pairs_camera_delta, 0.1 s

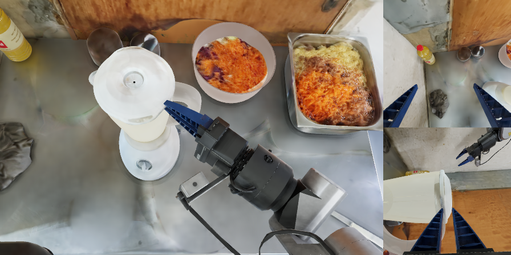R -35 -34 504, -80 -58 16, 7 -34 -94, 17. L -450 -235 455, 4 -25 97, 99 14 0, 101. Camera 873, 5 -35 -94

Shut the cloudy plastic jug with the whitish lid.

R: position x=+6 y=+4 z=+0 rotation rx=-0.3 ry=+0.2 rz=+0.1 grip=+2
